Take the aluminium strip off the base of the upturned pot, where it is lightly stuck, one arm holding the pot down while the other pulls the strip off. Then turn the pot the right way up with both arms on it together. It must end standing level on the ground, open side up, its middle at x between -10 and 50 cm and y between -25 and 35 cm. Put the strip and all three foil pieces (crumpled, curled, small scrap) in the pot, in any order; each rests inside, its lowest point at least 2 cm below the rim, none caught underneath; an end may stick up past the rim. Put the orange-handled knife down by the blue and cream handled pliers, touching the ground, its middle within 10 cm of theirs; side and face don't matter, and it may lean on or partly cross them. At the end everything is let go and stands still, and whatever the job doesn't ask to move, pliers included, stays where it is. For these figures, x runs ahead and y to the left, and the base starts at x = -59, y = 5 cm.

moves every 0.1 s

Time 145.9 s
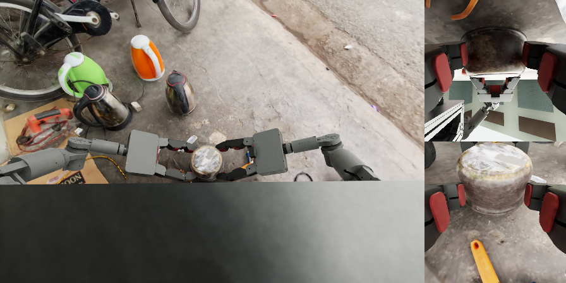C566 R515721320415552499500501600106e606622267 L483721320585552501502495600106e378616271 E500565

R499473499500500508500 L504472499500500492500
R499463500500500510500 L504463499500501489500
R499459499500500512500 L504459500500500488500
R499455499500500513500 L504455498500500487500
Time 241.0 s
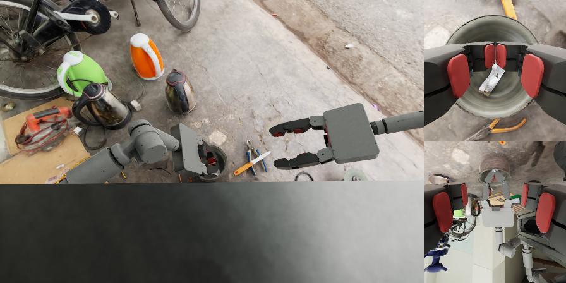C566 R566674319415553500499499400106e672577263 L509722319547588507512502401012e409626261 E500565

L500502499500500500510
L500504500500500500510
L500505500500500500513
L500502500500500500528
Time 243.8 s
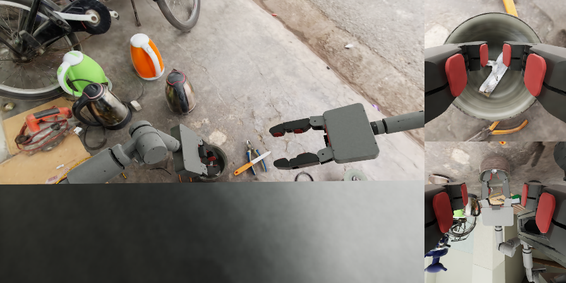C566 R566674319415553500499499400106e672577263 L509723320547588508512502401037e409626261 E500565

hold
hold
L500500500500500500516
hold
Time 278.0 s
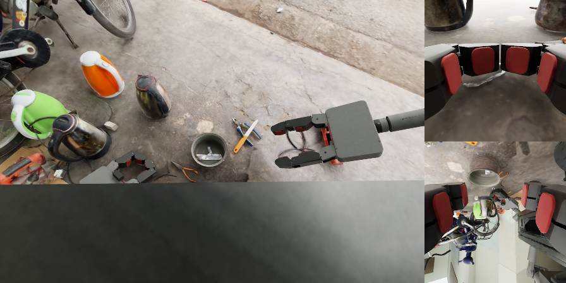C566 R561672322415553500500499400106e668576265 L425729331558537573577506436007e380628223 E500565

L494484491501503498530e494500488
L494484491502503498540e492500489
L493487491502502498537e491500492
L494491493501501499540e495500490
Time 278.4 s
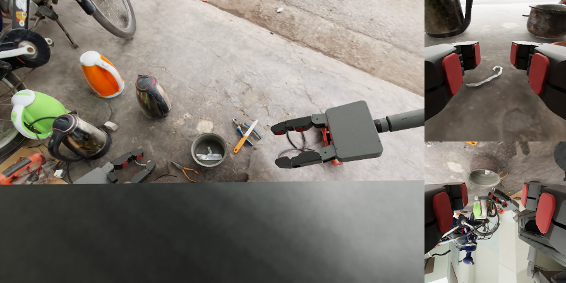C566 R561672322415553500500499400106e668576265 L423723327561534571575505434076e378627221 E500565

L496494496500500500540e499501488
L498498497500500500526e500502490
L500499499500500500508
Le500502495
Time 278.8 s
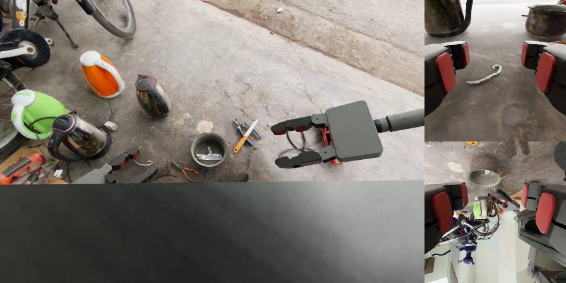C566 R561672322415553500500499400106e668576265 L422723326561534571575505434106e377626219 E500565

hold
hold
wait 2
L494501500
L488503500
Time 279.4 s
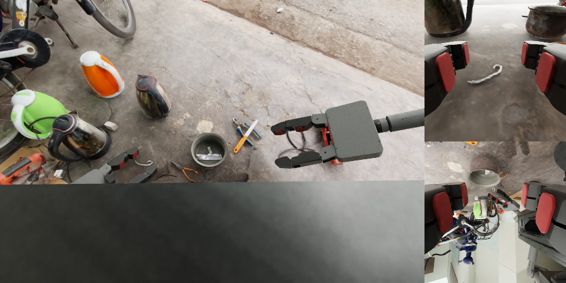C566 R561672322415553500500499400106e668576265 L421723325561535571575504434106e376626220 E500565

L486503500
L486502502
L491500502
L491501502500499500500e497499508
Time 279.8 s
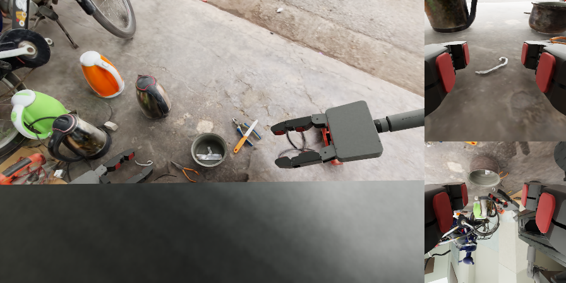C566 R561672322415553500500499400106e668576265 L416725325561535571575504434106e373626226 E500565

L489504501e495498515
L488505501
L487503503
L491505504e494504512
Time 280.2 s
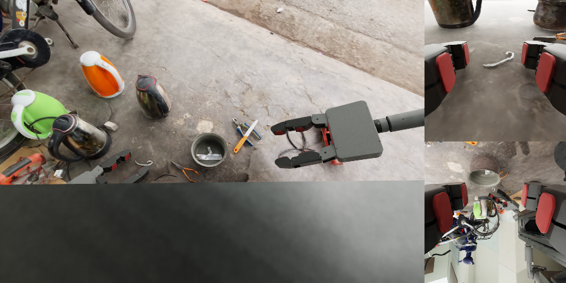C566 R560672322415553500500499400106e668576265 L411727325560535572575505435106e369625236 E500565

L495509503e497505508
L500509505500498500500
L503502511
R500497500 L503500511500498500500
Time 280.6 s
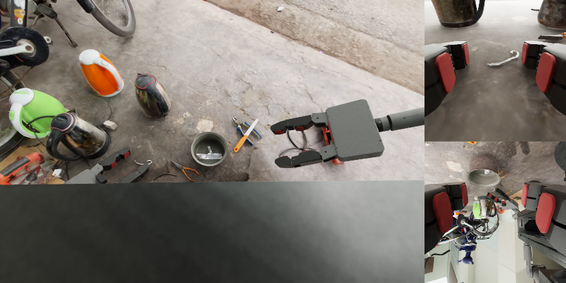C566 R561669324415553500499499400106e669574267 L412725331559535573576505436106e369623242 E500565

R500497500 L502501511
L502500513500498500500
L501501511
L499501510500498501500
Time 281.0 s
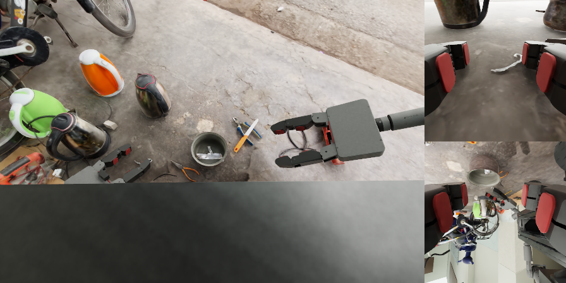C566 R561669324415553500499499400106e669574267 L413725336558534574578505437106e371624242 E500565

L498501512499497501500
L499501510e503499500
L497502508499498500500e497496515
L500500500500500500500
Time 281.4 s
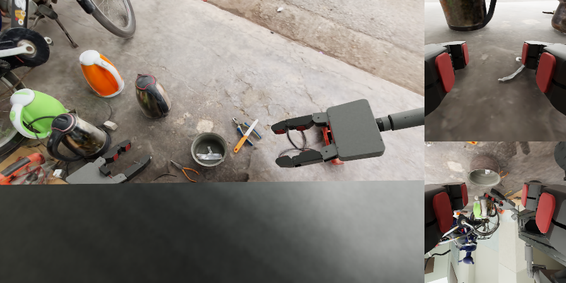C566 R562669325415553500499499400106e669574267 L412726341555535576580504440106e374625240 E500565

L500500500
L500497502
hold
hold
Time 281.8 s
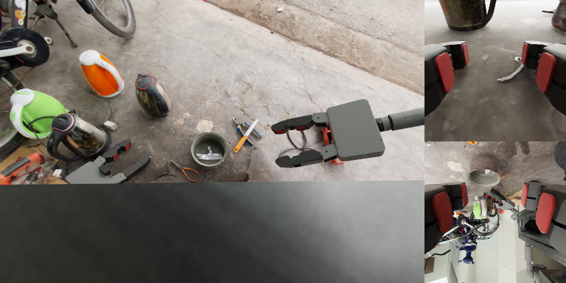C566 R562669325415553500499499400106e669574267 L412726341555535576579505439106e373625241 E500565

hold
hold
hold
L499499501502499501500
L499498502503498503500
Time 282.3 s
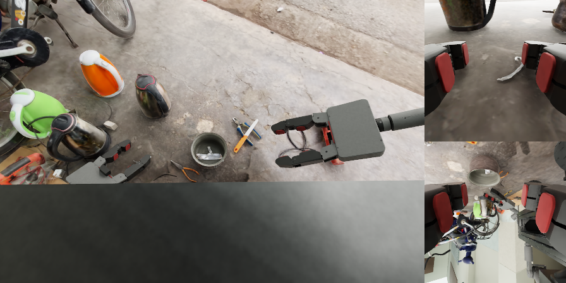C566 R562669325415553500499499400106e669574267 L412725341555535576579507440106e374625240 E500565

L499498502502499502500e509503486
L498500501501498501500
L498500502
L498500503500498501500
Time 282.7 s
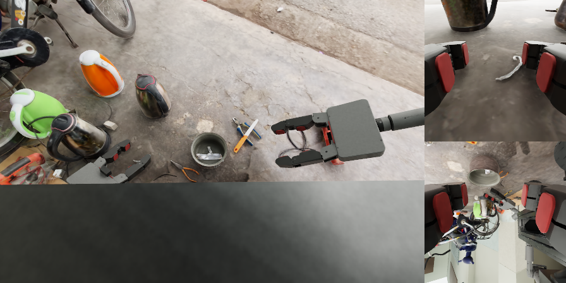C566 R562669325415553500499499400106e669574267 L412725342553535578581509442106e377626236 E500565

L498500503e507502492
L498501502500498500500
L498500503501497500500
L498500503
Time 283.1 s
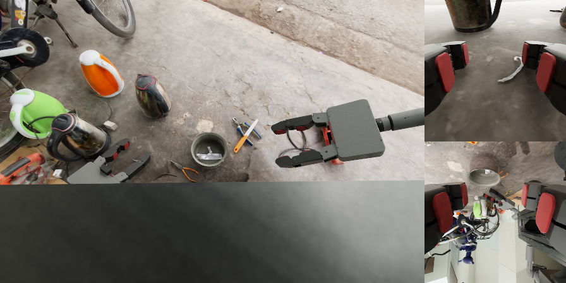C566 R562669325415553500499499400106e669574267 L411725343550534579583508444106e379627235 E500565

L498500502500498500500
L497499502e506501491
L497500502500498501500
L498500502
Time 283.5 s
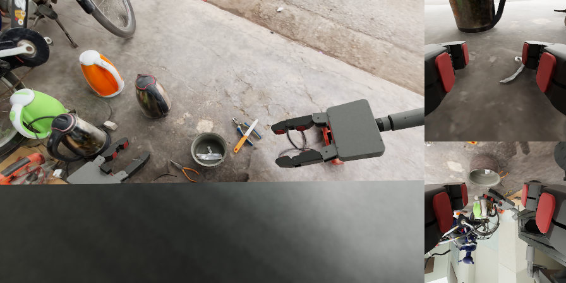C566 R562669325415553500499499400106e669574267 L410725345548535581584509446106e381627233 E500565

L498501502500498500500
L497500503500497500500
L497500503
L498501501500498500500
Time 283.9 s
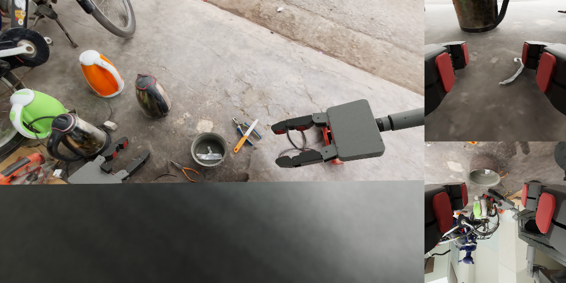C566 R562669325415553500499499400106e669574267 L409725346546534582585509448106e383627232 E500565

L498500502
L497499502
L497499503501499500500
L497501502
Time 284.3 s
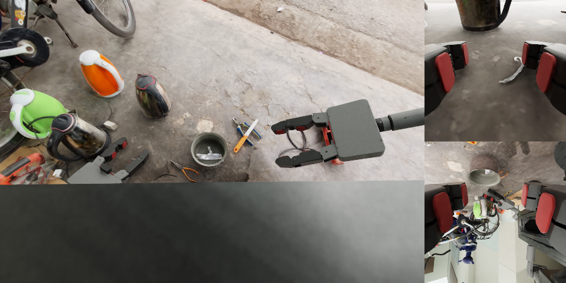C566 R562669325415553500499499400106e669574267 L408726346545534583586507450106e383627232 E500565

L497500503500498501500e504500497
L497499503e506501494
L497501501
L498501501500499500500
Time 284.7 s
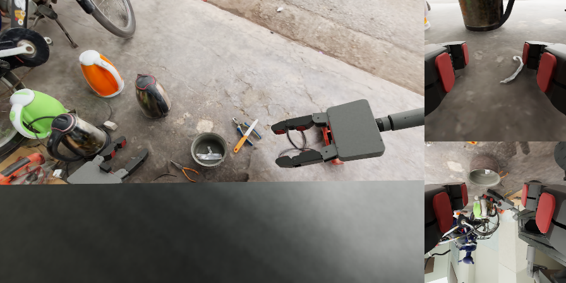C566 R562669325415553500499499400106e669574267 L407726347543535583587509452106e384628231 E500565

L498500502
L498500502
L497500502
L497499502500499500500
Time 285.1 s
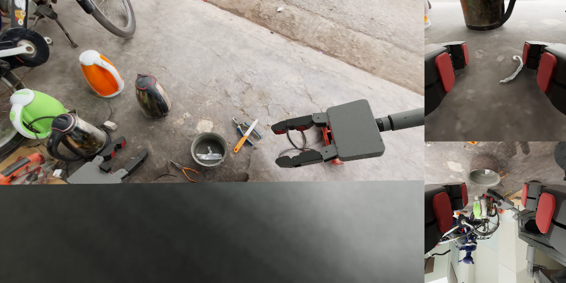C566 R562669325415553500499499400106e669574267 L406726347543535583588507452106e384628232 E500565

L497499502
L496500502
L497500502
L497500502501499501500
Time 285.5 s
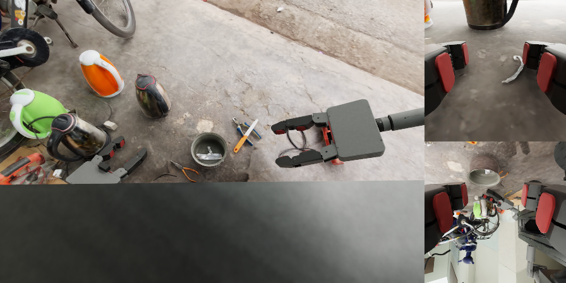C566 R562669325415553500499499400106e669574267 L405726348542535584588508453106e383628232 E500565

L497500502
L498500501
L500499500
L501498499
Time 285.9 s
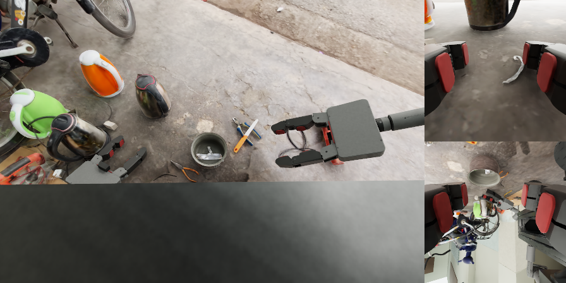C566 R562669325415553500499499400106e669574267 L404725349541535584588509454106e384628232 E500565

L502498499
L503498498
L503499498
L502499498
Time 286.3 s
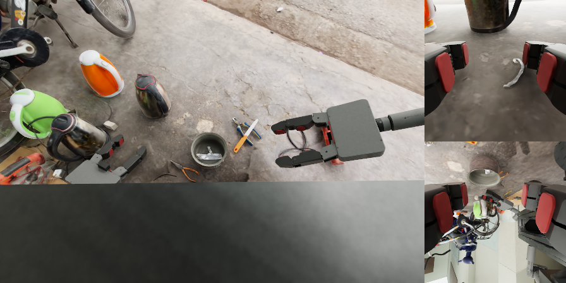C566 R562669325415553500499499400106e669574267 L404724349540534585588510454106e385628230 E500565

L502498498
L502499497500501499500
L502499496
L501498497e501500498
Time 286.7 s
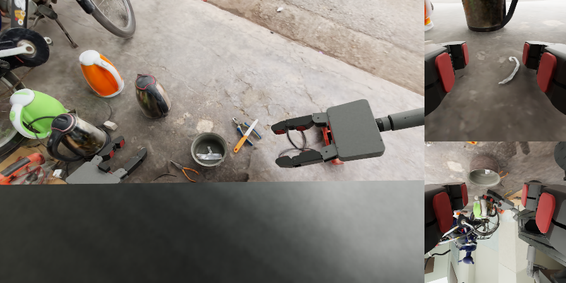C566 R562669325415553500499499400106e669574267 L405724348542534584588508453106e385628229 E500565

L501498497500501500500
L502499497
L502499497500501500500
L502499497500501499500
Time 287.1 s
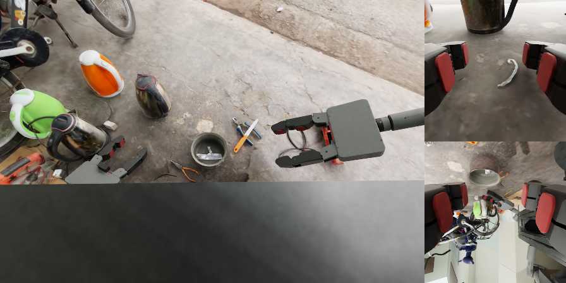C566 R562669325415553500499499400106e669574267 L406723347543534584587508452106e385628229 E500565

L502499497500502499500
L501499497
L502498497e501500497
L502498497499501500500
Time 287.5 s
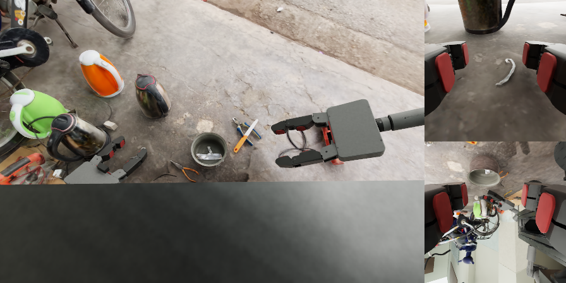C566 R562669325415553500499499400106e669574267 L407722346545534583586507450106e384627229 E500565

L502498498
L502500496500501500500
L502499497500502499500e496499505
L501498497
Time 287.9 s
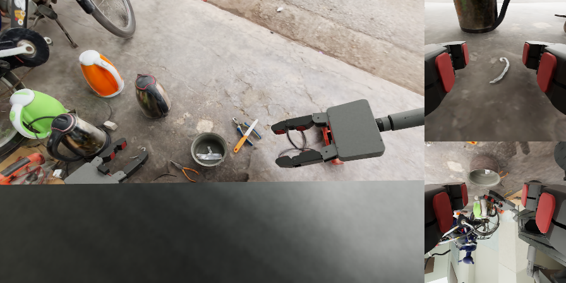C566 R562669325415553500499499400106e669574267 L409723343547535581585505448106e383627227 E500565

L501499497
L502499497500501500500
L502499497
L501498498500501499500
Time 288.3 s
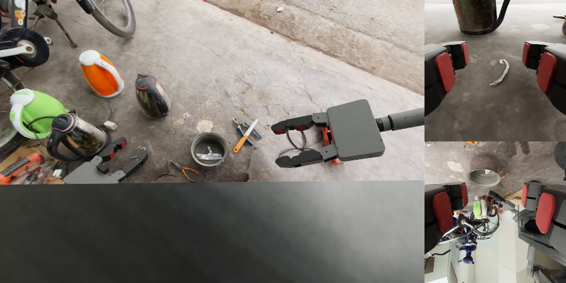C566 R562669325415553500499499400106e669574267 L409721344548534581585505447106e383627227 E500565

L501499498e496499503
L501499498501501500500
L502499498
L502499497
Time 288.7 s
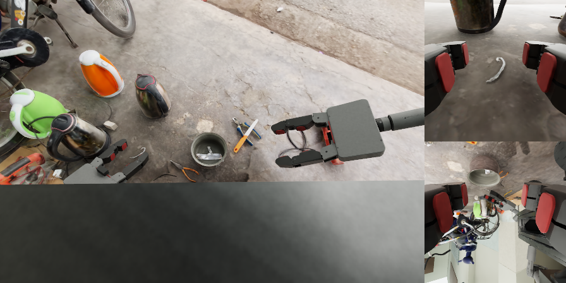C566 R562669325415553500499499400106e669574267 L409722342550534580584504446106e382627228 E500565

L502499497500501500500
L502500497
L503500497500501500500
L502499498501501500500
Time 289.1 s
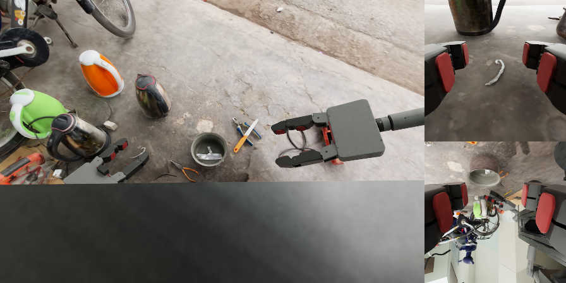C566 R562669325415553500499499400106e669574267 L411721342551533579583504445106e382627228 E500565

L502499497501502500500
L502499497
L502499497e502500496
L502499498
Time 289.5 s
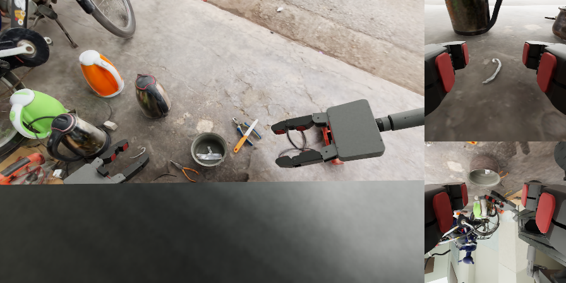C566 R562669325415553500499499400106e669574267 L411721340552533579582505443106e381627228 E500565

L502500497500501501500
L502500497
L502500497500501500500
L502500497
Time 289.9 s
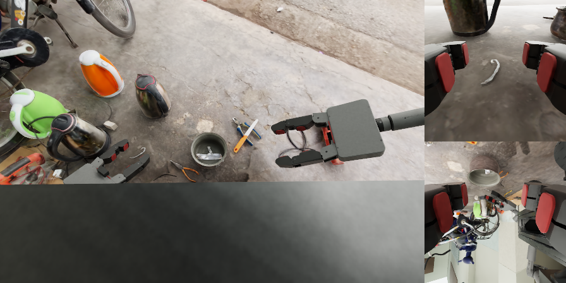C566 R562669325415553500499499400106e669574267 L412721339553533578582505442106e381627227 E500565

L502499497500501500500
L502499497
L503499497501501500500
L502500497e498500504
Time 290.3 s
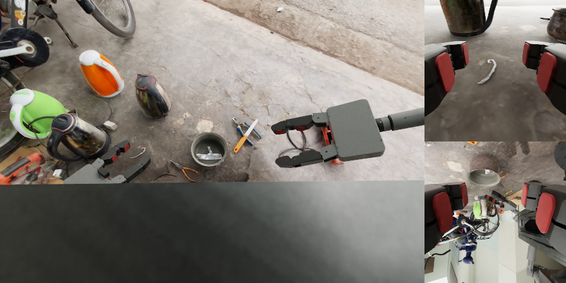C566 R562669325415553500499499400106e669574267 L413721338554533577581504441106e381627227 E500565

L502500497500501500500
L502499497
L502499497501502500500
L502499497
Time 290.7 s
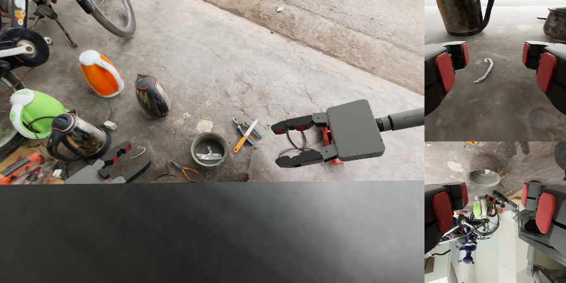C566 R562669325415553500499499400106e669574267 L414721337556533576580504440106e380626227 E500565

Le501500499
hold
hold
hold
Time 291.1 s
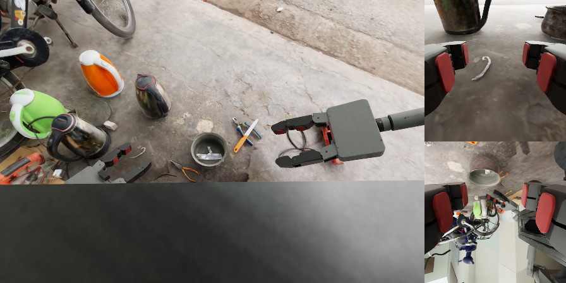C566 R562669325415553500499499400106e669574267 L415721335556533576579504439106e380626228 E500565

hold
L501503495499499499500
L501507490498498498500
L501508488498498498500
L501507490499498498500
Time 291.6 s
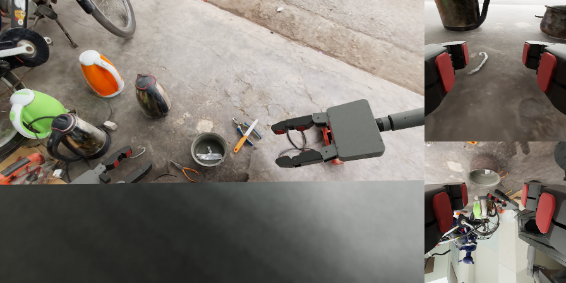C566 R562669325415553500499499400106e669574267 L415724332555533576581501441106e380626228 E500565

L501507494
L501508498
L502505495
L503500491e506501490
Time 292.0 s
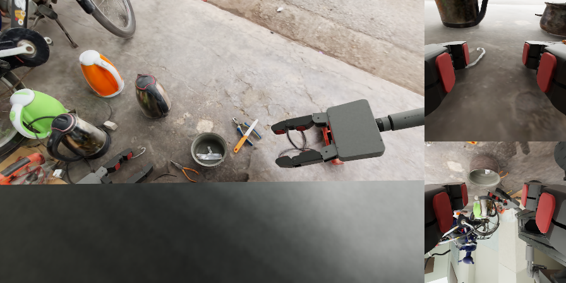C566 R562669325415553500499499400106e669574267 L416726330555533577581501441106e378626234 E500565

L505500487e512502479
L508500487e514502478
L510500488e515501479
L510501489
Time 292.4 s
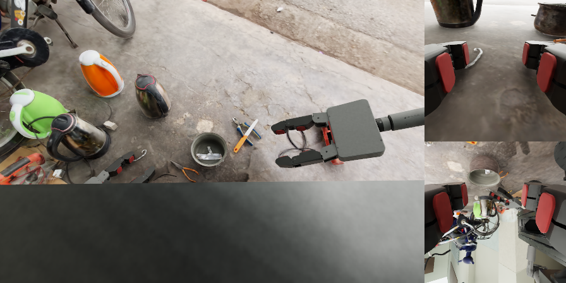C566 R562669325415553500499499400106e669574267 L419725326555532577581501441106e382627228 E500565

L504498495
L498494500e507499486
L496493506500500501500
L497494509501500502500
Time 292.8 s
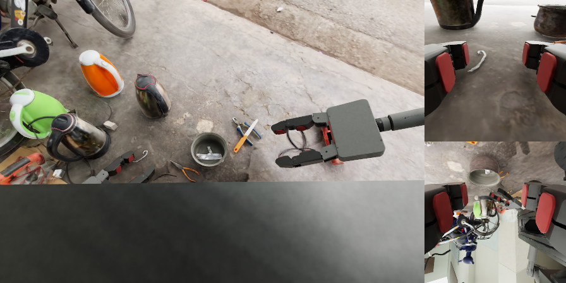C566 R562669325415553500499499400106e669574267 L419723327555533577581502441106e384627223 E500565

L498494509502500502500
L498495508
L499496507501499501500
L498498507
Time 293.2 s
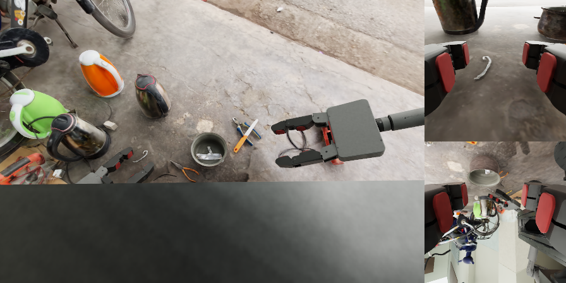C566 R562669325415553500499499400106e669574267 L418721330554532578581505442106e386627222 E500565

L498499506
L498499507
L498499506
L497499506
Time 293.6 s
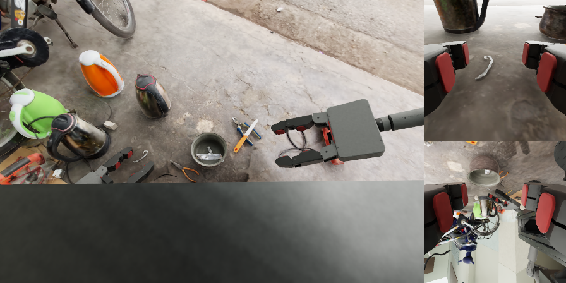C566 R562669325415553500499499400106e669574267 L417722331553533578582504442106e386627223 E500565

L498499505
L498499505
L499500504
L498499504501499500500
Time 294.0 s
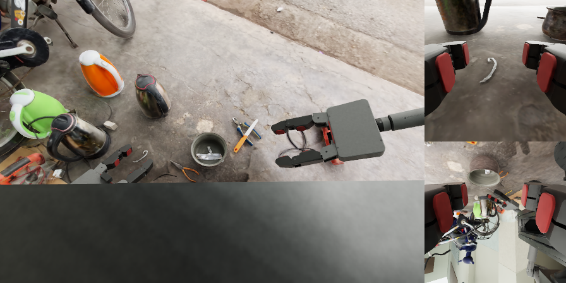C566 R562669325415553500499499400106e669574267 L416721334553533578582505442106e385627224 E500565

L499499503
L499499503
L499499503
L499499503
